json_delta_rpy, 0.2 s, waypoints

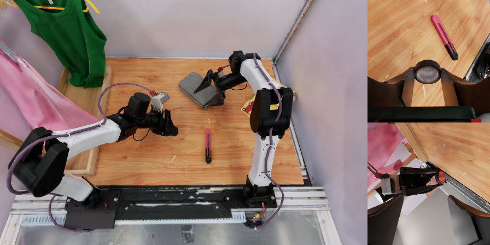R 372 -119 164, -9 84 -54, -41 -53 -74, 72. L 258 -1 104, 29 -78 -55, -55 -61 58, 41. Camera -101 -30 844, 47 -2 -88, -1 -100 2

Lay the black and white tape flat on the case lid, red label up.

{"right": {"position": {"x": -22.9, "y": 17.5, "z": 12.4}, "rotation": {"roll": 6.3, "pitch": 12.9, "yaw": -4.8}, "grip": 0.81}, "left": {"position": {"x": 23.0, "y": -8.8, "z": 47.6}, "rotation": {"roll": -18.3, "pitch": -2.5, "yaw": 5.3}, "grip": 0.31}}
